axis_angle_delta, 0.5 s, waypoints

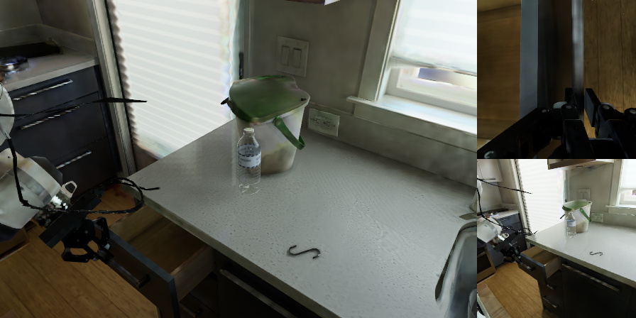R 348 182 -68, 34 -42 -84, -93 -2 -36, 13. Camera 95 -484 638, 63 55 -55, 66 -75 0

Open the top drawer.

position: -1.1 -0.1 -0.2; rotation: 0.07 0.94 0.32 1.5; gripper: 0.0
